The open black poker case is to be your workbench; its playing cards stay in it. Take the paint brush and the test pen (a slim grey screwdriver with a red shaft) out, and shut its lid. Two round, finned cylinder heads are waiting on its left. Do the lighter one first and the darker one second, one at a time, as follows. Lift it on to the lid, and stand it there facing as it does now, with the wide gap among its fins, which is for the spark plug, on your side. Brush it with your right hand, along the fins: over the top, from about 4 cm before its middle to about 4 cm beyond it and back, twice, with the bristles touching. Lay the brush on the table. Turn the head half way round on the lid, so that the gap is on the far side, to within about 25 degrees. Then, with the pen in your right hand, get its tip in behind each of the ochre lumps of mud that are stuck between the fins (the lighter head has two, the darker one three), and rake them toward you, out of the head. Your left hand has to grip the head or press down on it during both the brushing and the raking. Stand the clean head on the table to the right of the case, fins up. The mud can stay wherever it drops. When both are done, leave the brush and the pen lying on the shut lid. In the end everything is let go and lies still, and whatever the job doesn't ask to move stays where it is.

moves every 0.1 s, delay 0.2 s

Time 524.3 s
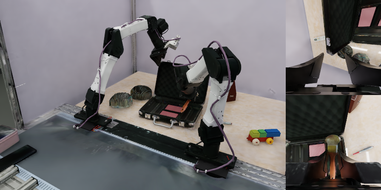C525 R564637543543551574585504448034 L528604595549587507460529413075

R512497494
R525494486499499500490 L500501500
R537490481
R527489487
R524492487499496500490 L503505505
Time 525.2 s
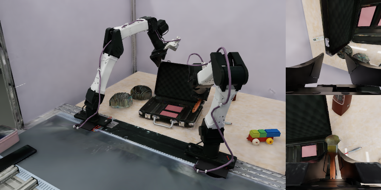C525 R581633534544551574584504446034 L528607595548587506460528413075

R525505495495492500490 L506514509
R534508494495493500490 L505518509
R540508496495493500490 L500513501
R536507500497492500490 L498504495503500497500
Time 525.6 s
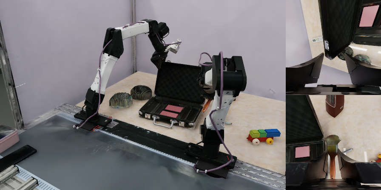C525 R592632531544553573585503447034 L529612595547588505459527413075

R535505505498490500490 L495498488503500497500
R522503510499491500490 L494495488502500498500
R525498513501491499490 L492493484503500499500
R530491517503491499490 L492494481503500499500
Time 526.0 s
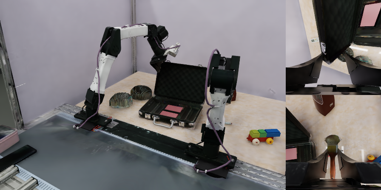C525 R605637526542559569585501447034 L527613594549587507460530414075

R541488519504492498490 L490493475504499498500
R534487518505494498490 L492495478
R532490518505493497490 L491496477502499499500
R532492517504492497490 L491498477503499499500
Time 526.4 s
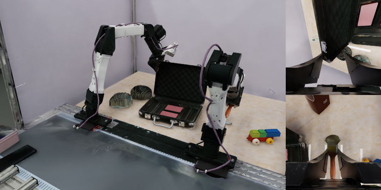C525 R616639526540561569586501449034 L524610588552585511460535415075

R540493517504492498490 L489500474504499499500
R540505514502494497490 L485501465504499499500
R532515514502494497490 L483502461504498498500
R519516514502494497490 L488504470504498499500
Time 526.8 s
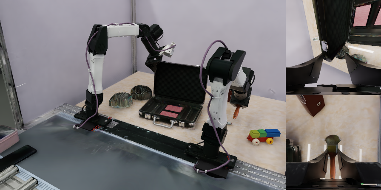C525 R626641526538561569588501452034 L521608580554583515460540418075

R513521513501495497490 L489506471505497498500
R512524511501496497490 L490506473506496497500
R510520510502497497490 L492507479506496497500
R506522507500497500490 L491507476508497495500
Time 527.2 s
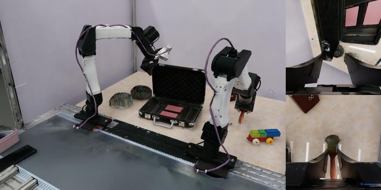C525 R630649527536563569589499455034 L515610568555582518460544420076

R503518506499498502490 L493506477512496492500
R503512508 L496508481511496493500
R503513507498498503490 L497511481512496492500
R504513508498498503490 L501510487514494489500
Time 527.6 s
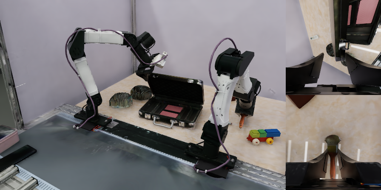C525 R630656527534566567589499455034 L509615556556580521458549424076

R504510509498498503490 L503509492513494489500
R505505509 L502513489512495490500
R504501509 L503514491511494489500
R503501507 L505511495510494489500
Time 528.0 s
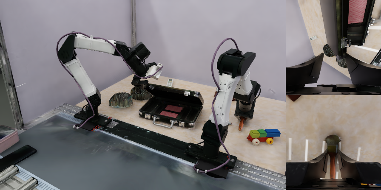C525 R631659527532569565590500456034 L505621548559576528458558430076

R502501507 L504515494510494490500
R503500507 L506517495510493489500
R503500508 L506520494511493488500
R502500507 L506521494511494488500
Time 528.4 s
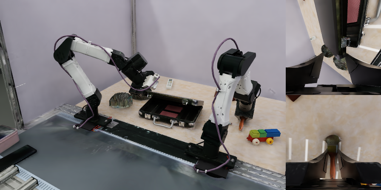C525 R631659527532569565590500456034 L503630544561572533460564434076

R501501504 L507515497510493487500
L509512499509493487500
L510509500508493488500
L509507499507494488500
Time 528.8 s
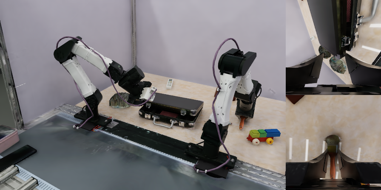C525 R631659529531569566590500457034 L500640540563567539462571440076

L508500497505494489500
L507495494504495489500
L504494489502496492500
L502493485500497493500
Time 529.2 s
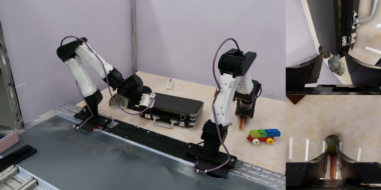C525 R631659529531569566590501457034 L500643539565562544466576444076

L498486482500496494500
L493478484501494496500
L486466494497490501500
L482457504492485504500
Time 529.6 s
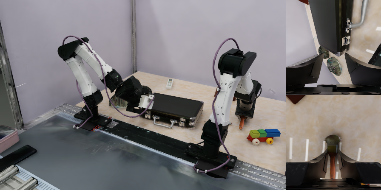C525 R631659529531569566590501457034 L499642532569559542468577445076

L481463512492485506500
L474474522490484512500
L467487528488485518500
L472494523491488516500
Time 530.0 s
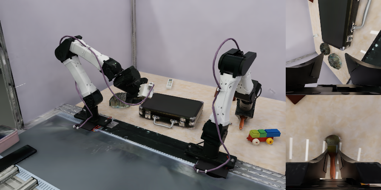C525 R631659529531569566590501457034 L497628532565562543475571434076

L474498523489490514500
L476504525488492514500
L479505526488492513500
L480502530488492512500
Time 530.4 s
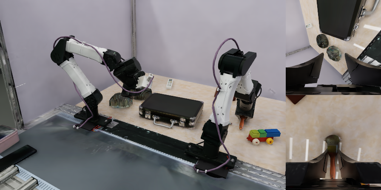C525 R631659529531569566590501457034 L488628541549575543477560423076

L483501528486495511500
L486501524487497510500
L485501528487496511500
L486503527486498512500
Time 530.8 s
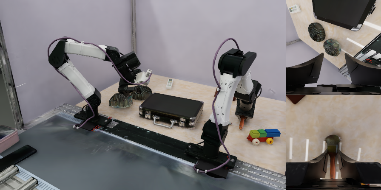C525 R631659529531569566590501457034 L480629553535585540485547413076

L488502525487498511500
L486502529486496510500
L485502529485497510500
L487502526486498509500
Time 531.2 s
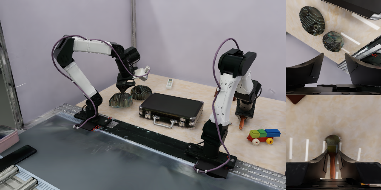C525 R631659529531569566590501457034 L474631562523592532489535407076

L485502528486497510500
L487503524486498509500
L487502524487498508500
L489502519489498507500
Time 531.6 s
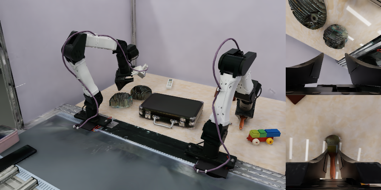C525 R631659529531569566590501457034 L469632571513596523495524403076

L493501509490477501500
L498499502491456495500
L500499499491435491500
L501499498491424490500
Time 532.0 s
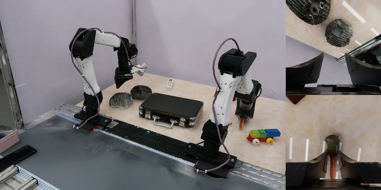C525 R631659529531569566590501457034 L466632577507599515510514402076

L503500498491419489500
L504501497490416489500
L504500498491415488500
L505500499491414488500
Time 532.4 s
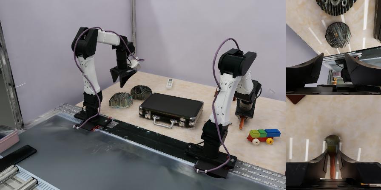C525 R631659529531569566590501457034 L465632576507599515574505433076

L506505500493437491500
L505510499494460495500
L504514498496480498500
L503513499497490499500
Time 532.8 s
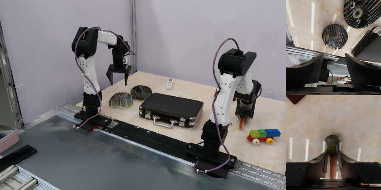C525 R631659529531569566590501457034 L465633576507599514600494493076

L502512501498494500500
L502511503499496500500
L501513502
L500515501
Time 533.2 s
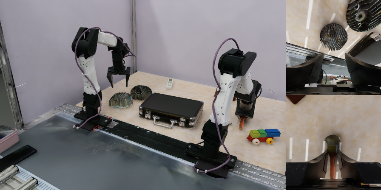C525 R631659529531569566590501457034 L466635575507599514600493500076

L500515501
L500512502
L500509503
L500507503
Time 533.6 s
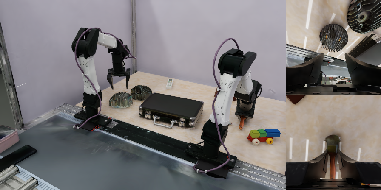C525 R631659529531569566590501457034 L466638575507599514600493501076

L500507502
L500507501
L499507501
L499506500
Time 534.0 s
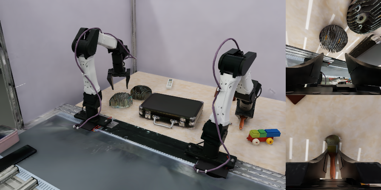C525 R631659529531569566590501457034 L466638576507599514600493501076

L499505500
L499502500
hold
hold
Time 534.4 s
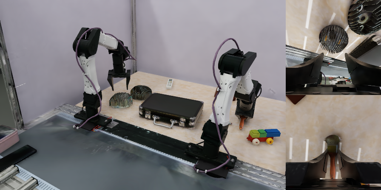C525 R631659529531569566590501457034 L466640576506599512600494502076

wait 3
R499500500500500500515 L501505500498500501500
R499499500500500500515 L501511501496499502500
R499493500500500500515 L502516501494498502500
R500487499 L503517502494498502500
R499477496501501499500 L502516501495498502500
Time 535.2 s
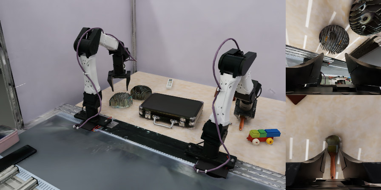C525 R631659529530568566590501457048 L466643576504600508600496503076

R498466493 L502515501495499502500
R494462485506500495500 L502514500496499502500
R494461482511500491500 L501513499496500502500
R492466481513500489500 L501510498497500502500
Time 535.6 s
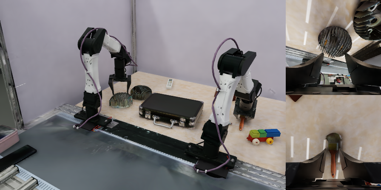C525 R630657527529571564590502457048 L466648576501600502600499505076

R493472486513499489500 L501506498
R498472495514497488500 L501503498
R502470500514497488500
R503470502513497488500
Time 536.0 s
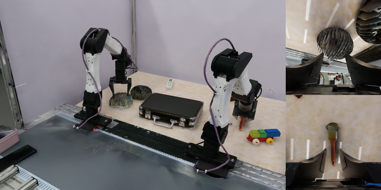C525 R625654518533566567589501455048 L466650575500600499600500505076

R503470504512497489500
R502471503512497489500
R502473502511497490500
R501474501511497490500
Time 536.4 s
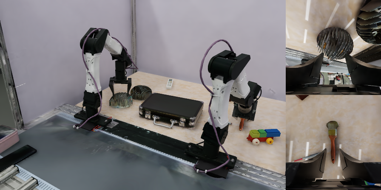C525 R625653516535561571589500455048 L466650575500600499600500505076

R502475504510497490500
R503476506509497491500
R504477508508498492500
R505477508507498492500
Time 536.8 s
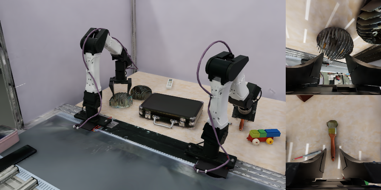C525 R624652514537558573589500455048 L466651575500600499600500505076

R505478508507498492500
R504478508507498492500
R504480507506498493500
R502487505504498496500
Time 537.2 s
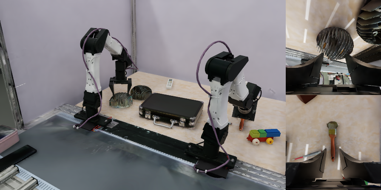C525 R625649515538555574590498455048 L466651575500600499600500505076

R500495503
hold
R499502500
R500502500
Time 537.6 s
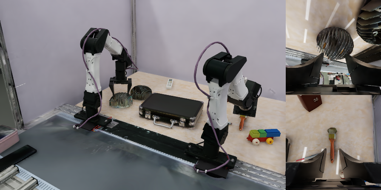C525 R625646516539550577590496457048 L466651575500600499600500505076

R500502499
R500502499
R500502499
R500502499
R500502499
R500502499
R500502499
R500502500499501500484 L500500500500500500460
R500502500499501500484 L500500500500500500460
R500502499499501500488 L500500500499500499460
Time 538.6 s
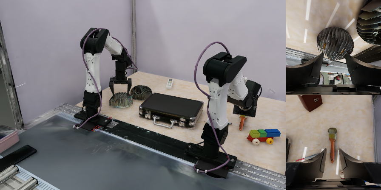C525 R625646516539550577590496457044 L466651575499600500600501506064

L500499499499500499460
L500499499499500499460
L501500498499501499460
hold
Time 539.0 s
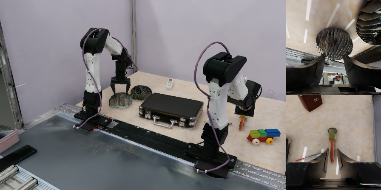C525 R625646516539550577590496457033 L466651576499600500600501506061

hold
R500513500498500503500 L501485498
R499525500496499505500 L501470498
R499528501496499506500 L501456499
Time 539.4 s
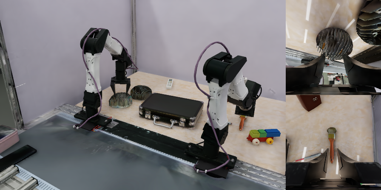C525 R626646516540551576590496456033 L466651576499600500600501506061

R501521503498499503500 L502442500
R503510506501499500500 L503434502
R505501507503499498500 L502445499
R504503506502499499500 L506446490
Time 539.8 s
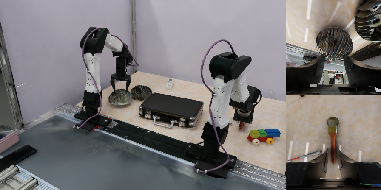C525 R624657514535560572590501456033 L467643577498600499600502505061

R504505506502499499500 L511447483
R503505506 L511452483
R503502505 L523460480501499497490
R500502502 L530472476501497495490
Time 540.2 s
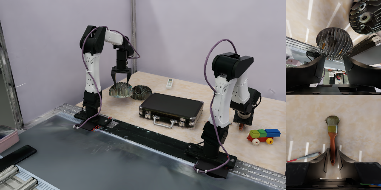C525 R625659515535559573590500456032 L469632576497600499600503503061

R498503500 L535477472501497495490
R498503501 L540478471501496494490
R498503500 L542479472502495493490
R497503500 L542479475502494493490
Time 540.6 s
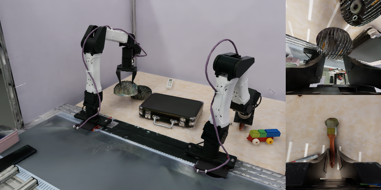C525 R626659516536558573590500456032 L478631570497600499600503500061

R497503500 L544479476502494492490
R497503499 L547479478502494492490
R497503499 L546482479501494492490
R497502499 L548484478500494493490
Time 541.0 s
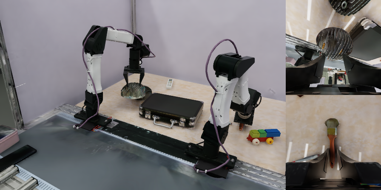C525 R626659516535558573590500457032 L489630562498600501600502500061

R497502499 L548485478500494492490
R498502499 L548483479501494492490
R497503499 L549482478501494491490
R497503499 L550481478501495491490
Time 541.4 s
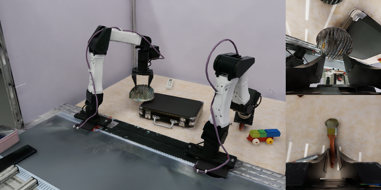C525 R626659516535558573590500457032 L501631555498600501600502501061

R498502499 L549481479501495491490
R498502499 L549482478500495491490
R498502499 L546482479500495491490
R498502499 L542481481500495491490
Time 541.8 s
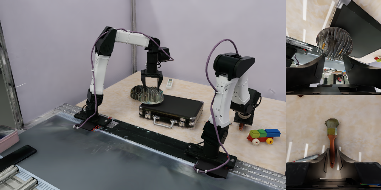C525 R626659516535558574590500457032 L513631548500600502600500501061

R498502499 L534480485500495492490
R498502499 L525482490499496493490
R498502499 L519486494499496495490
R499502499 L514489496499497496490
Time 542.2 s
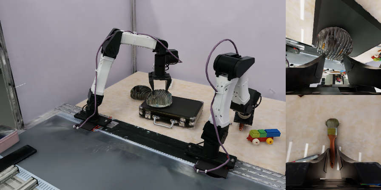C525 R626659516535558574590500457032 L522632543502600503600498502061

R499502499 L512492496498497497490
R499502499 L510488496499498496490
R499502499 L510487497499498496490
R499502499 L510490497498498497490
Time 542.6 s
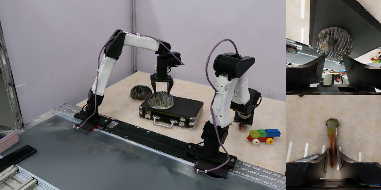C525 R626659516535558574590500457032 L523635543499600502600501504061

R499502499 L510492497498498498490
R499502499 L509495496498498498490
R499502499 L508498496498498499490
R499502499 L507501496
